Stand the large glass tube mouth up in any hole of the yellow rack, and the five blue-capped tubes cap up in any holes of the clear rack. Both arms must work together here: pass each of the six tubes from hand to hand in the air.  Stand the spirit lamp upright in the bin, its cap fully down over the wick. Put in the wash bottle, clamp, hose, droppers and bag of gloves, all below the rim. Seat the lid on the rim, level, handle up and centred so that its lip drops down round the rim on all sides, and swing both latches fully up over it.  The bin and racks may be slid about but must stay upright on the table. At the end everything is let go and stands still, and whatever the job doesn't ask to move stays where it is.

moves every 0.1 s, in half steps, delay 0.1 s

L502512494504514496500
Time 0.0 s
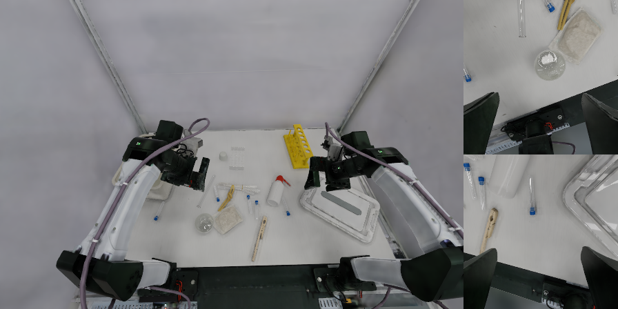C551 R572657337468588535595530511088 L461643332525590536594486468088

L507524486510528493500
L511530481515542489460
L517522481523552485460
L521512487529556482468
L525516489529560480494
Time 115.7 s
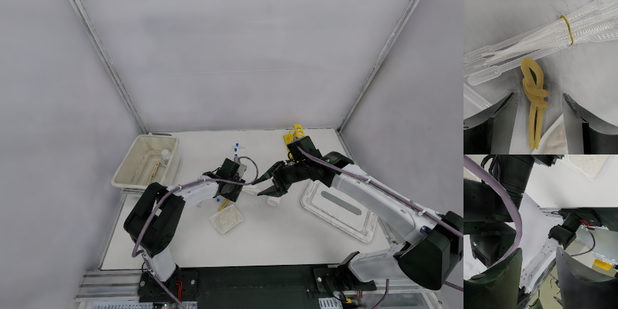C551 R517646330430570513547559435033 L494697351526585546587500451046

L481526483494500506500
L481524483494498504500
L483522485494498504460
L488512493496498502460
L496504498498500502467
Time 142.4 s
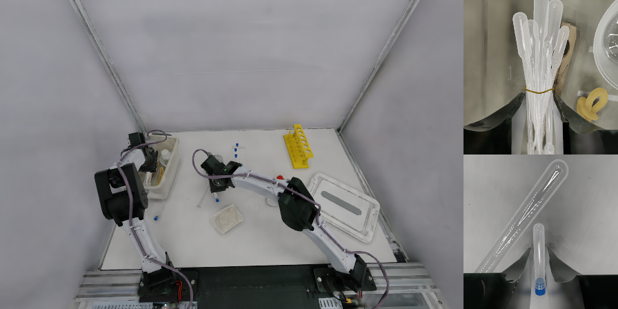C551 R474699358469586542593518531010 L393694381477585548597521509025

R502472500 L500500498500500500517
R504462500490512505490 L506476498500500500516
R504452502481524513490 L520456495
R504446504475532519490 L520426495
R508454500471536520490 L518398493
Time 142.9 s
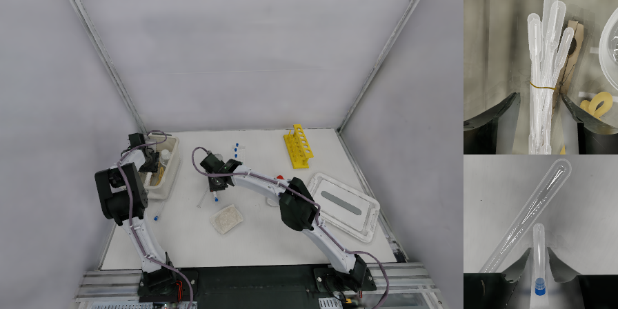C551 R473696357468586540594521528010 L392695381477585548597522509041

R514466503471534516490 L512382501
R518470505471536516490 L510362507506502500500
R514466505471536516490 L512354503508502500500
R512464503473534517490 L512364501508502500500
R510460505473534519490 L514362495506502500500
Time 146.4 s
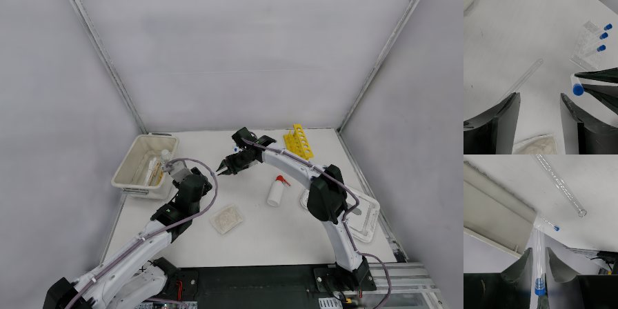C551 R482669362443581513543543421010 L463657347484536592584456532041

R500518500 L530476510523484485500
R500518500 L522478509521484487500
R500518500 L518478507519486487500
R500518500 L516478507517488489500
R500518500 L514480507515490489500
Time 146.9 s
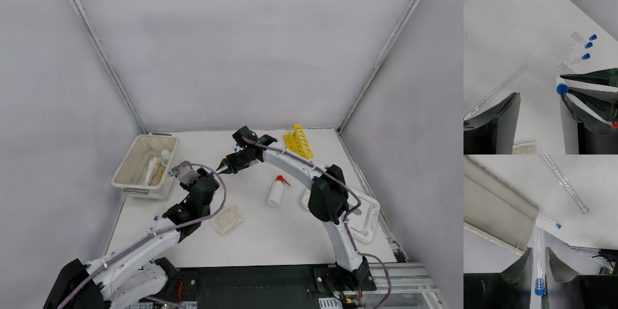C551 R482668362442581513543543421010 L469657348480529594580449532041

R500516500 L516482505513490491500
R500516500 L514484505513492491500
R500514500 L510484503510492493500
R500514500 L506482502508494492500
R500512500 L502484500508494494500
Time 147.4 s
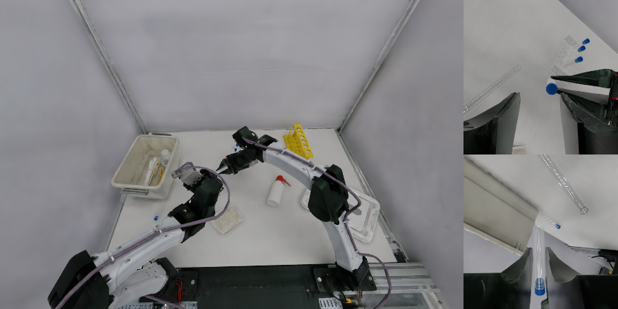C551 R482669362443581513543543420010 L472656349479526594578446532041

R498510500 L502486500506496494500
R500506500 L502486500506496496500
L502488498504496496500
L502490498504498496500
L502492500
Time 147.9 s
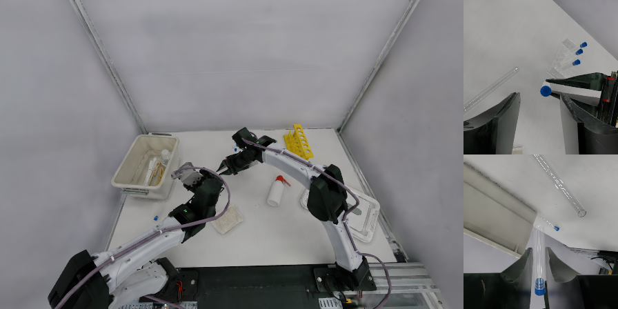C551 R482671362443581512543542420010 L472655349478524594577445532041

L500492500
L500494500
L500494500
L500496500
L500496500
L500496500
L500496500
L500496500
hold
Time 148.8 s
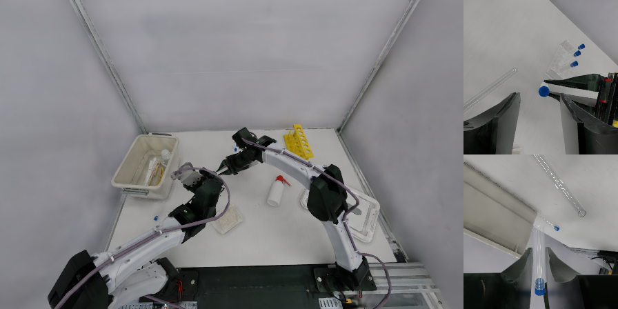C551 R482671362443581512543542420010 L472655349477523595576443532041

hold
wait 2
L507514516500502496500
L512528531501506490500
L518540539500506492500
L520552537498504494500
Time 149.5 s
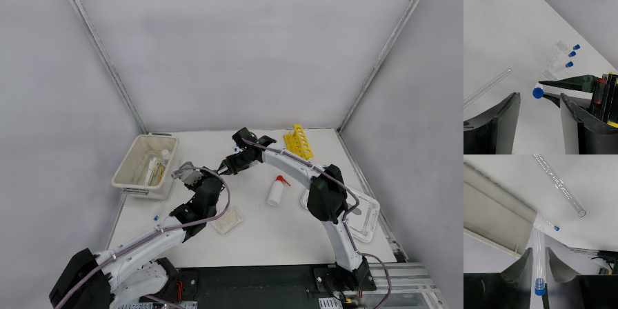C551 R482671362443581512543542420010 L473655351479522595575441531041

L519542527
L515530521
L507518514
L503516510
L500518506
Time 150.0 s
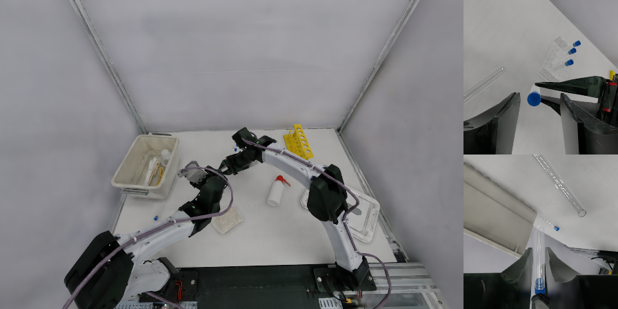C551 R482671362443581512543542420010 L476660356481523595574440529041

L498518504
L496520502
L496520502
L496520502
L496520500
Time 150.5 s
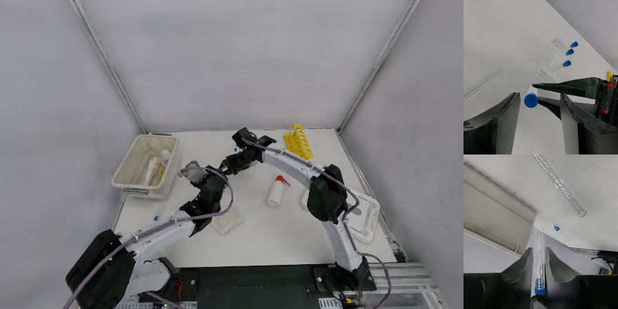C551 R482671362443581512543542420010 L476660356481522596574439529041

L496514500
L498506500
L500500500500500500460
L502498500500500500460
L502498500500500500474
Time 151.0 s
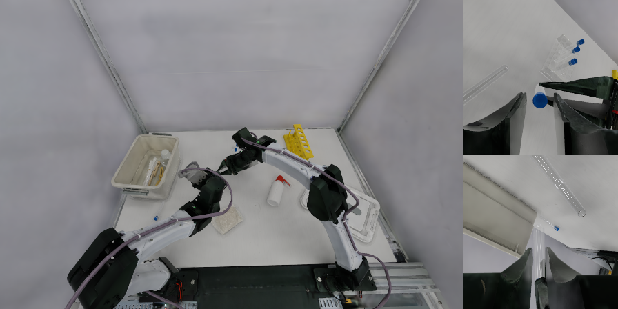C551 R482671362443581512543542420010 L476663356481524595574440530019

L502498500502500500490
L502498500502500500490
L502496500502500500490
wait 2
R498498500500500500524
R498500500500500500524
R498498500500500500522
hold
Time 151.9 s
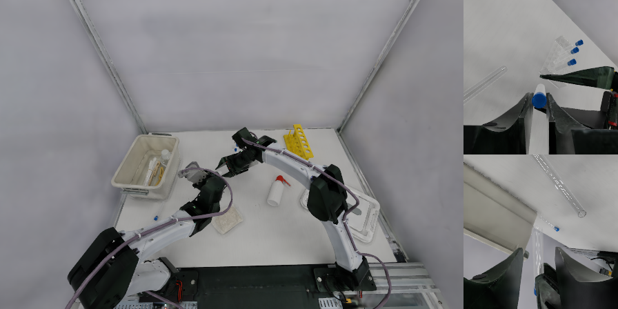C551 R482671362443581512543542420032 L476662356481523595574439530011

L496504500
L496504500
L496504498
R520484503 L498504498
R542468506 L498504498
R568472498 L518504507489504509490
R593476489 L539502516483508515490
R603480480 L557500523477512521490
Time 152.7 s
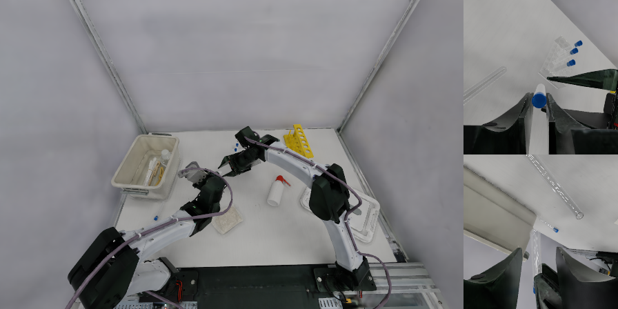C551 R487671362445582512543540419033 L476663357480524595574440531011

R595478479504496504500 L566486536477516521490
R585482481506494506500 L564486542475518523490
R585488481506494506500 L558492545473518525490
R585492481506494506500 L557498547470518526490
R587492481506494506500 L553502547468518526490
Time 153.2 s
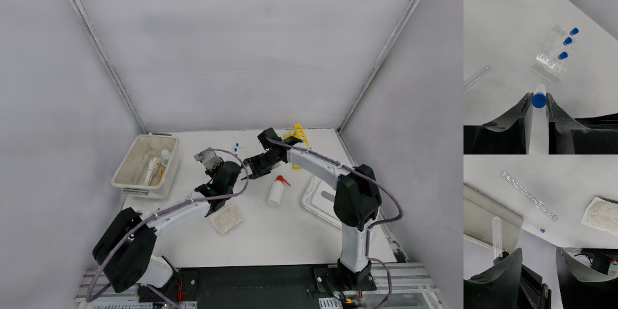C551 R505671359446583511542538418033 L486661364482532593581452532011

R587490481508494506500 L553500547468520526490
R587492479508494504500 L551502547468520526490
R585494477506494504500 L545504547468520526490
R586496475506494504500 L541506548468518526490
R588500475504492504500 L530508538471516522490
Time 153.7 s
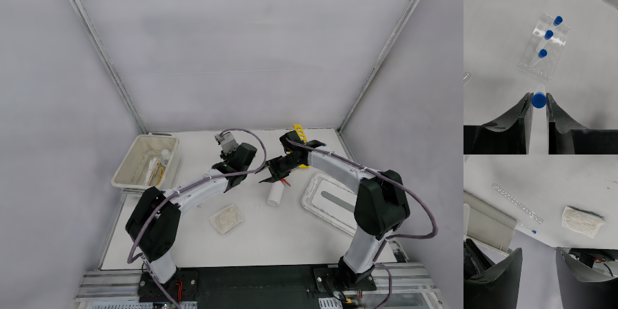C551 R525671356446583513541540418033 L499661376485545588591470530011

R588502471502492504500 L522510529475514521490
R588504469502492504500 L515510519477512517490
R560502467500492504500 L517508525479512517490
R530500470498492502500 L522506533479512517490
R505496474498490502500 L522510537477512517490
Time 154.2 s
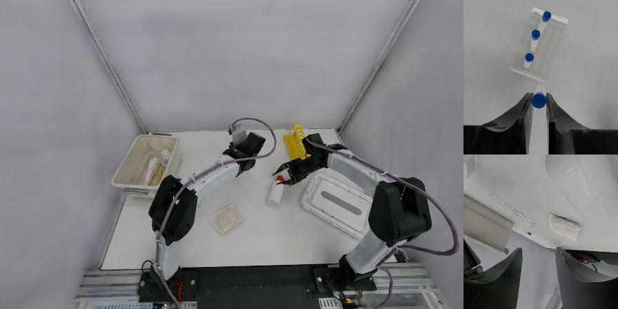C551 R542672355445582516540542419033 L504664383485554583595484527011

R495498476496492504500 L520518535477514519490
R495498478496494504500 L516524529475514519490
R495498480496494504500 L511524523477512519490
R497498480496496502500 L507516516479510515490
R497498484 L500508504485508511490
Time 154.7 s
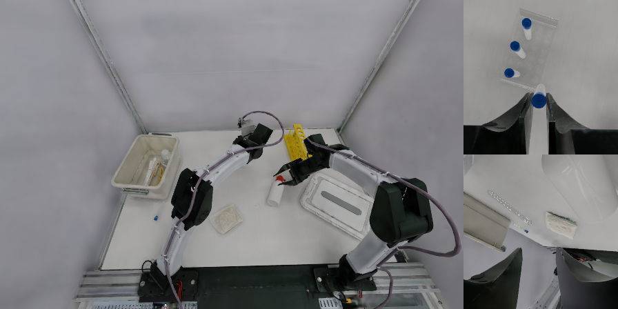C551 R542672354444582514542543420033 L510668392484561578597496523011

R499498490 L494498498490506505490
R498500496 L492492496494504504490
L494486500
L494494504
L494498508
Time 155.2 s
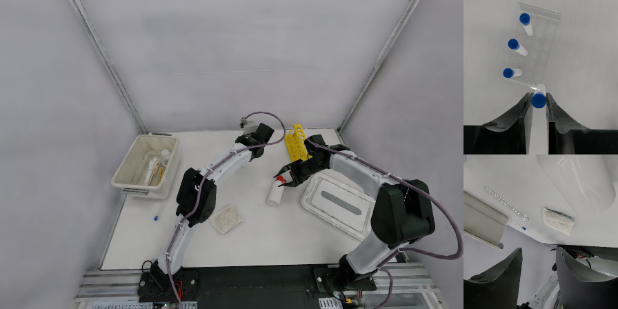C551 R542671352443581513543542420033 L510671391483564575598501521011

L493504510
L495508510
L497514510
L499518510
L498524508
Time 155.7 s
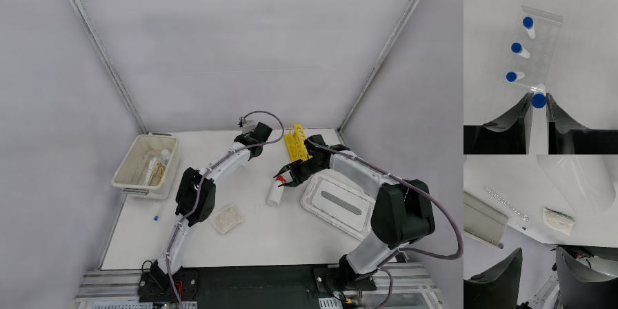C551 R542671352443581513543542420033 L509671393483564575598501521011

L498520506
L500518506
L502512506
L502510504
L502510504
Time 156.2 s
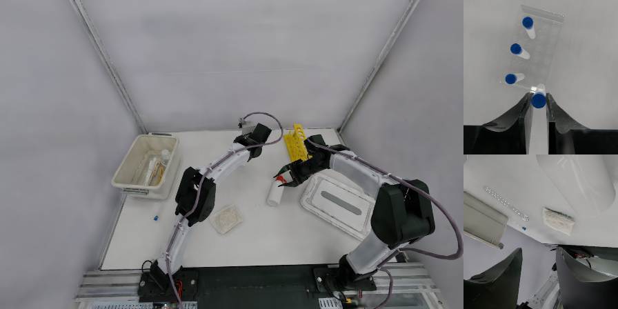C551 R542671352443581513543542420033 L508672393483564575598501521011

L500510504
L500510502
L500510502
L500508500
L500504500
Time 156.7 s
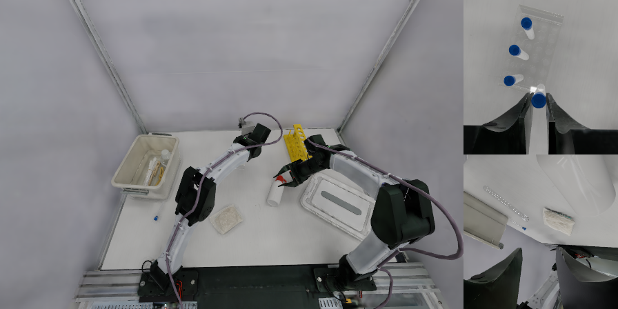C551 R542671352443581513543542420033 L508673394484564575598501520011

hold
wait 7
L498502502
L496508502
L496512504
L494514506498500500490
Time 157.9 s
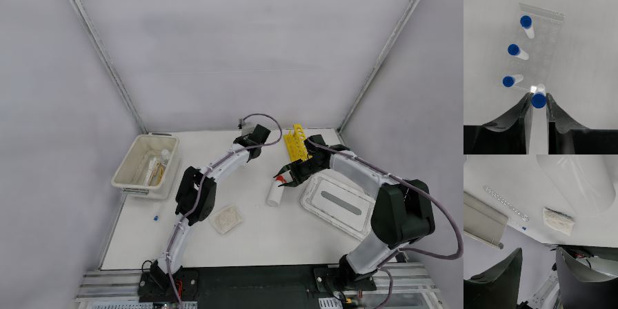C551 R542671352443581513543542420033 L508675394484565574598501520011

L498508506
L502508506
L504512504
L506516502
L504524500
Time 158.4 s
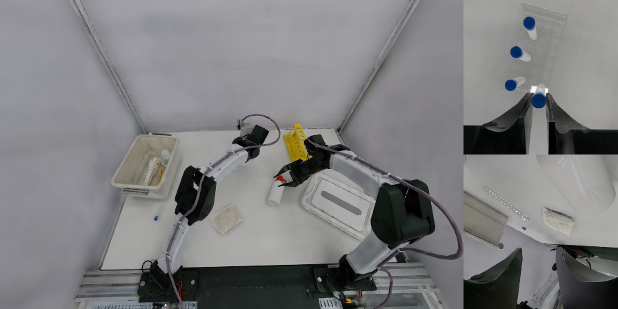C551 R542671352443581513543542420033 L507676394484565574598501521011

L504528500
L504540500
L504546500
L506542502
L506534502
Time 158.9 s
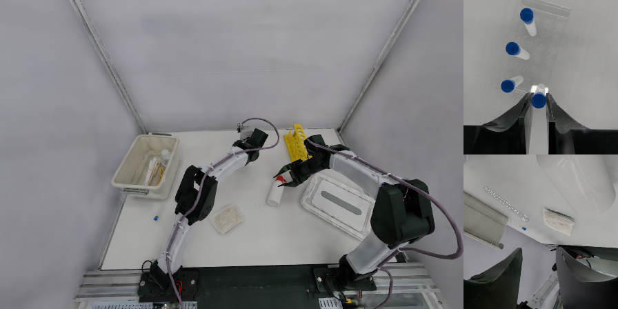C551 R542671352443581513543542420033 L507681394484565574598502521011

L508518504
L506510502
L506506502
L504506502
L504506500
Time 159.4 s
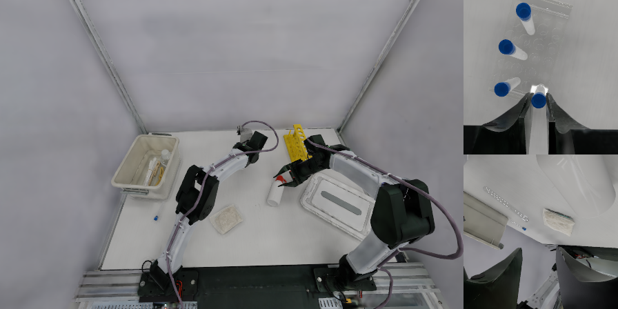C551 R542671352443581513543542420033 L507684394484565574598501520011

L504506500
L504506500500500500516
L504506500500500500516
L502504500500500500514
hold
hold
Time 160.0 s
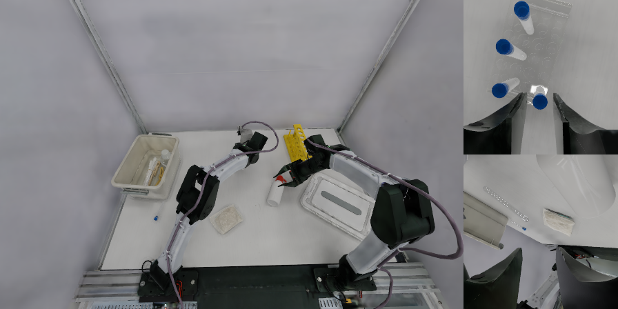C551 R542671352443581513543542420033 L507685395484565574598501520026

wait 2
L502450498
L500402498
L499390474494516502500
L497396450490530503500
L487446411479542509500
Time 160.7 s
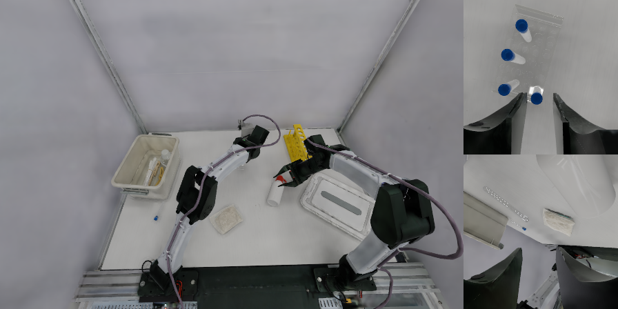C551 R542671352443581513543542420033 L508677395486565575598501518026

L486466393479548509500
L495468416486540505500
L500474424490540501540
L506478430492542500540
L504484436492536500540
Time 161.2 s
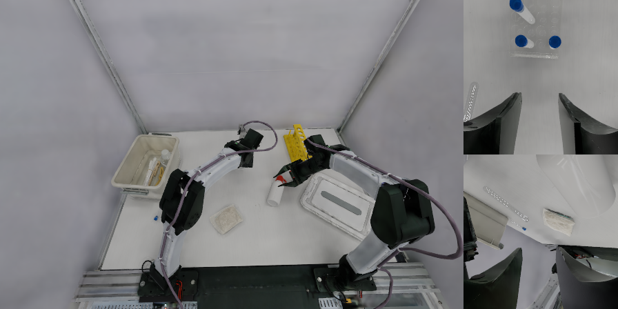C551 R542671352443581513543542420033 L504677379497575566600508496051

L508482432492540500524
L514480431494544498519
L511482439496538498508
L510484430494540498500
L512486431494544496500
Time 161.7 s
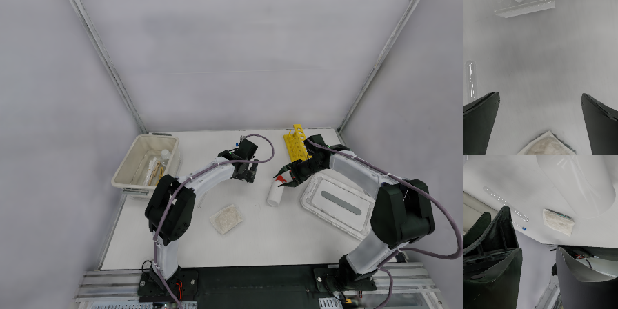C551 R542671352443581513543542420033 L501681366507582557596510474087

L509486440494538496500
L510490432492540498500
L512492429492544498500
L508494434494538498500
L508496426490540499500
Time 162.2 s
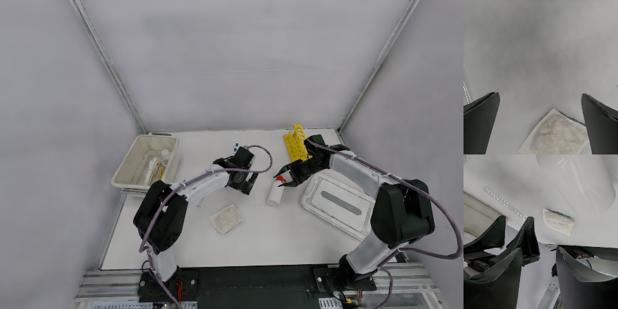C551 R542671352443581513543542420033 L500685354516586548588509454087

L508496426490542497500
L508494436492536498500
L504498428490538499500
L504496432490538497500
L502498430490538499500
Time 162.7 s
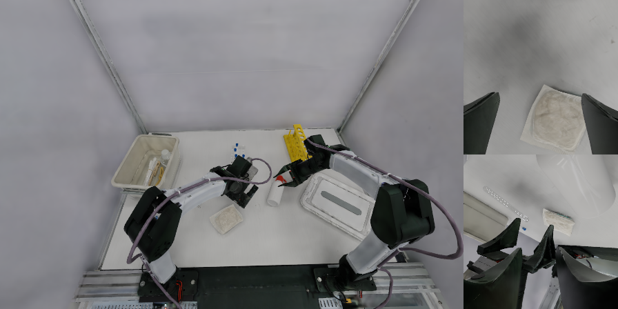C551 R542671352443581513543542420033 L499688343523590538577507437087

L503494444492528498500
L505492450492526498500
L503492454492522500500
L499492452492522500500
L499490454492520500500
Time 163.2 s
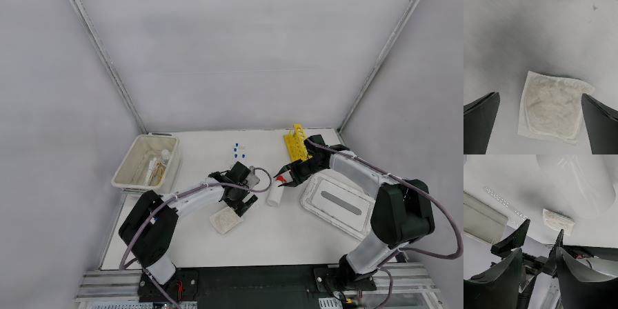C551 R542671352443581513543542420033 L499691336527591530567504426087

L498490456492518500500
L500488458492516498500
L500490458492516498500
L498492458492516500500
L500490462494514500500
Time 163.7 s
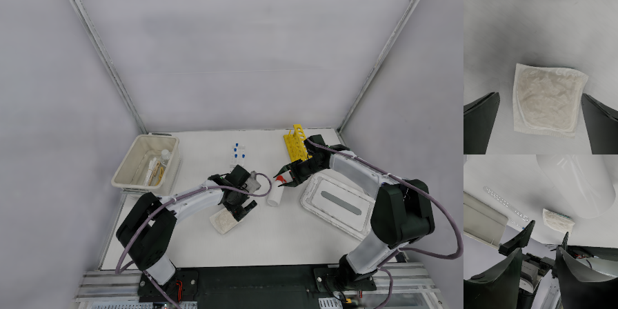C551 R542671352443581513543542420033 L498692332528592525562503421087

L502488470494510498500
L501486474496508498500
L501484478496506498500
L499484478496506498500
L499484478496506498500
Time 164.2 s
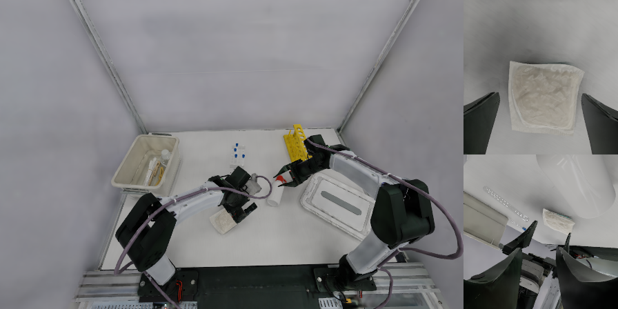C551 R542671352443581513543542420033 L498692330529593524559502420087

L501486482496506498500
L501492486
L500500492
L498502496
L500502500
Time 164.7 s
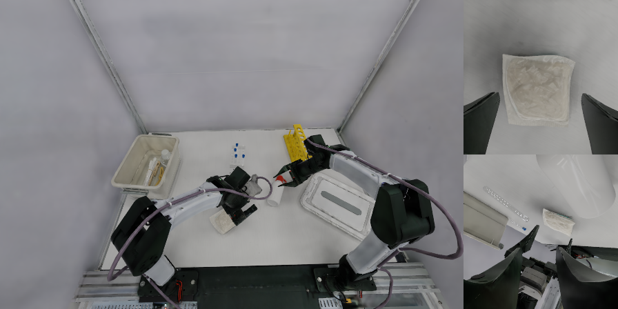C551 R542671352443581513543542420033 L498690327530593521557500418087

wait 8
L500518508502498500500
L497534512502496500500
L497550512
L497560512
L499552512
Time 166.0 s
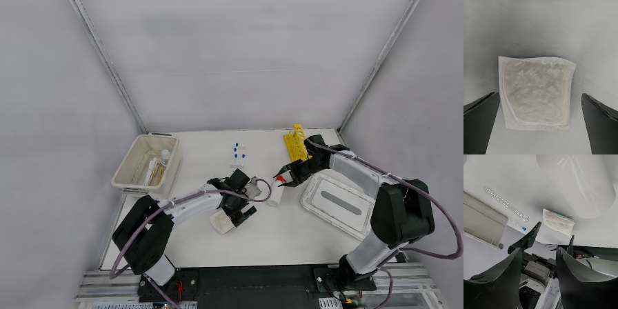C551 R542671352443581513543542420033 L498694327530593520557500418087

L503538514
L505522516504496496500
L505516516504496496500
L501514512
L498514508
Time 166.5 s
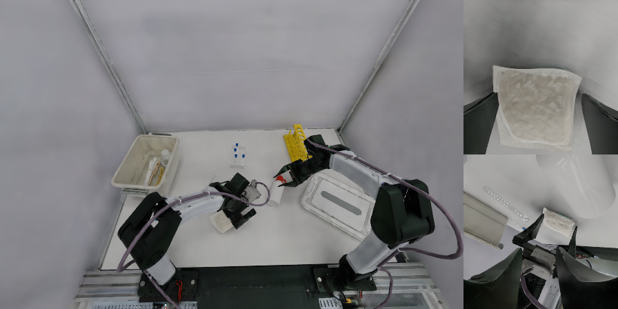C551 R542671352443581513543542420033 L498699327531593521557500418087

L498512506
L498512506
L498512506
L498512506
L496510504500498502460
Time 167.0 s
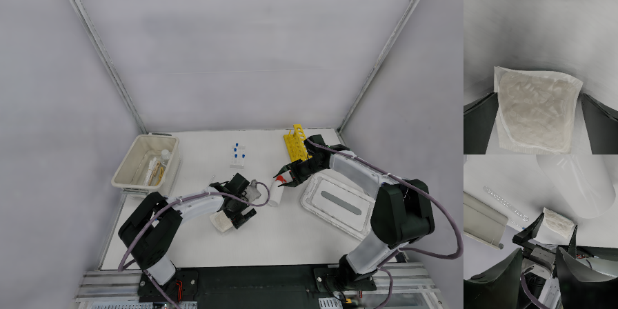C551 R542671352443581513543542420033 L499700328531593522557500418087

L496506504500498502460
L496502504500498502460
L496502504500498502460
L496502504500498502460
L496488504
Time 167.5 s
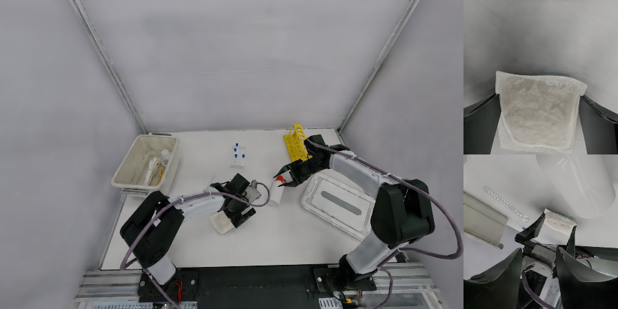C551 R542671352443581513543542420033 L499701328531593521557500418079

L496474502
L486428497500490502490
L476384491500482500490
L460346496502474498490
L448324503506470494490
L421336508504468496490
L401360507498468502490
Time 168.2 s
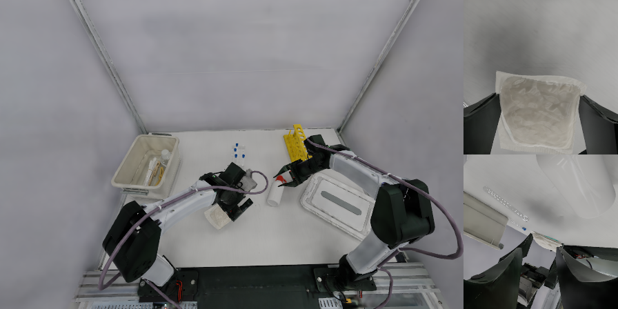C551 R542671352443581513543542420033 L493682329529592527566501425079

L386384506494470504490
L381394509492474504490
L393408508494480502490
L410418505496488500490
L426428502498494498490
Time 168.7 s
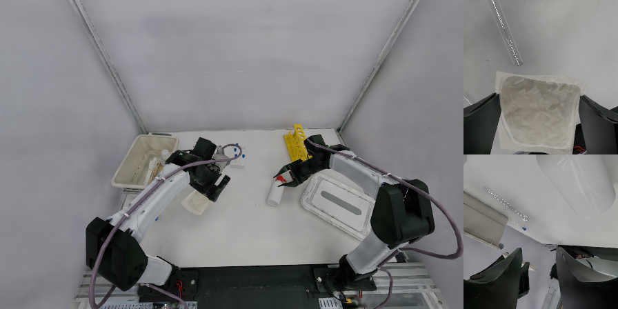C551 R542671352443582513543542420033 L471664337520593531582501443079

L454444493
L454446501500500498490
L450450507500498498490
L437446517500494496490
L449456513
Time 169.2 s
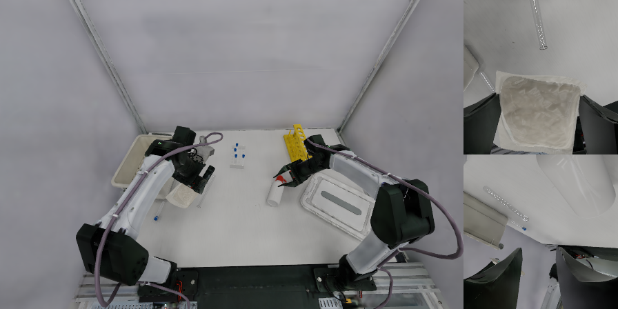C551 R542671352443582513543542420033 L458656340517593532587502450079

L453460513500498496490
L453462513500498496490
L443456523500496496490
L453462515
L453464515500498496490
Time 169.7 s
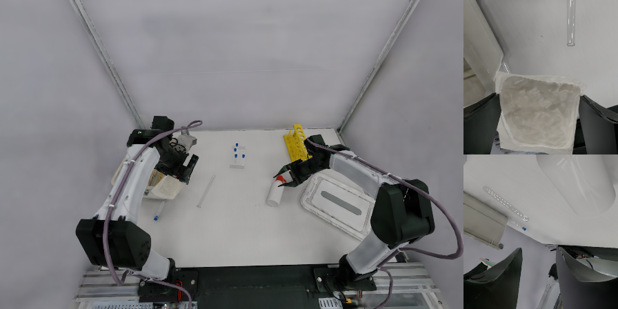C551 R542671352443582513543542420033 L444652346513593534591502459079

L455468516500498496490
L443462525502494494490
L453468519502496496490
L455472520502496496490
L457472522502498496490
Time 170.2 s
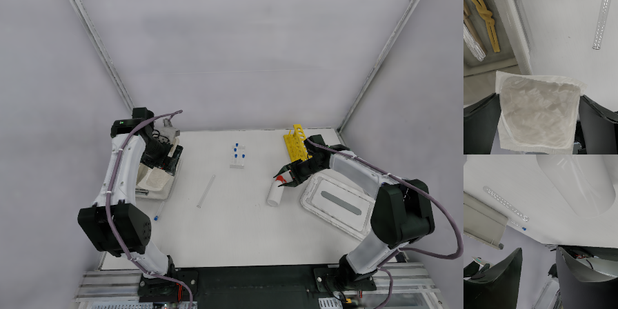C551 R542671352443582513543542420033 L431649352510593535595502468079

L444470531502494494490
L455474522502496496490
L455480520502496496490
L459484520500496496490
L446480533504494496490
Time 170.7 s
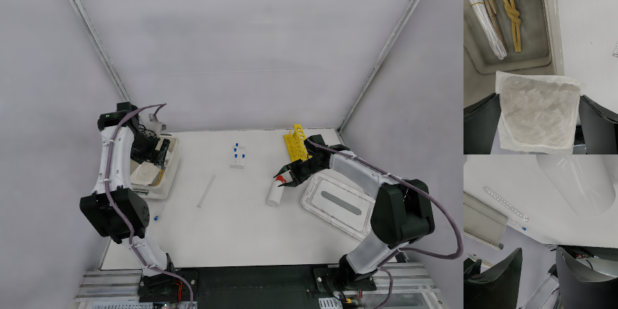C551 R542671352443582513543542420033 L419649359507593535597502475079

L459482526504496496490
L459494524502494496490
L462498526500494494490
L458496538504492496490
L464498528502494496490
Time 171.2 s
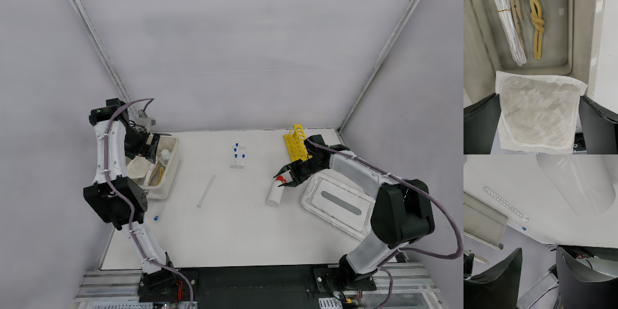C551 R542671352443582513543542420033 L407650366505593536598502482079

L479508517500494496490
L493504512502496496490
L499502516504496496490
L497502518506494498490
L495504520506494498490
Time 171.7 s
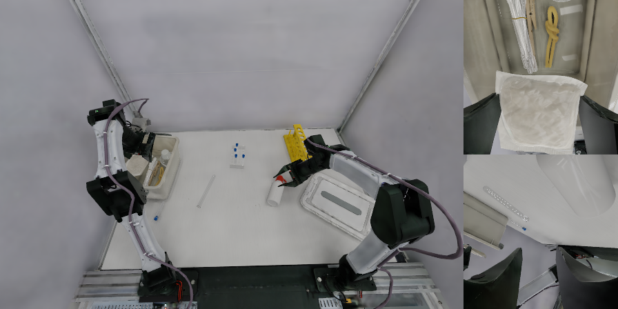C551 R542671352443582513543542420033 L401655370504594534599501486079

L495502520506494498490
L495502516506494498490
L497504516504494498490
L497502516504494498490
L497504514504494498490
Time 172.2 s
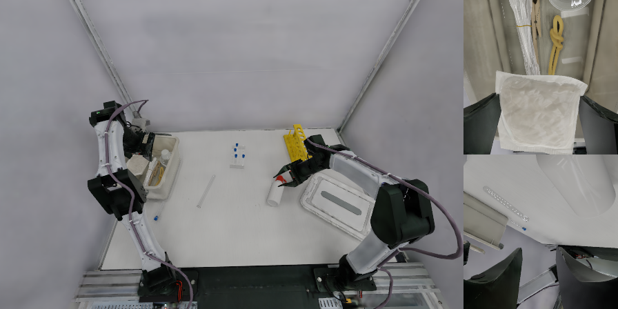C551 R542671352443582513543542420033 L399658373503593536599501488079

L499498510504494498490
L500490508506494498490
L502488504504496498490
L504488502
L506488500
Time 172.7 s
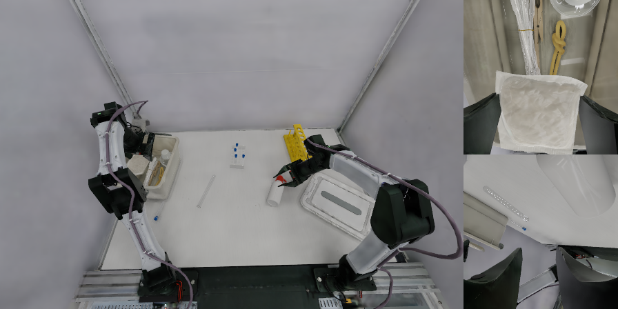C551 R542671352443582513543542420033 L398660375503593536600500490079

L506488500
L506486500
L506486500
L506486500
L504488500
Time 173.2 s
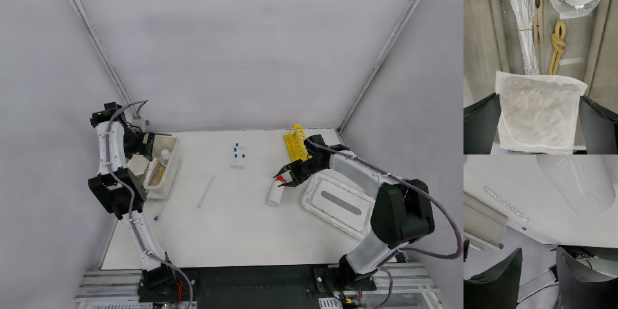C551 R542671352444582513543542420033 L398660375503593536600500492079

L504488500
L504490498
L504492498
L506496498
L504496498
